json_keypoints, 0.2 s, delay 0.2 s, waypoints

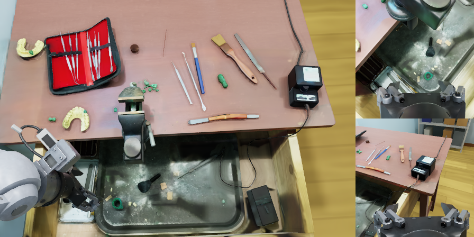R 295 -450 106, 74 31 -60, 39 -92 0, 90. L 299 176 -7, 13 -18 -98, -77 -64 1, 83. Camera 169 -25 719, 38 -2 -93, -6 -100 0
{"right": {"points": [206.1, -487.1, 177.9, 273.0, -399.2, 105.8, 316.0, -500.2, 106.2]}, "left": {"points": [283.4, 197.8, 110.5, 259.8, 143.6, -5.9, 338.7, 209.3, -7.2]}}

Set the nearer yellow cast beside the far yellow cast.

{"left": {"points": [351.7, 226.5, 168.7, 357.5, 166.0, 53.1, 405.5, 257.2, 53.7]}}
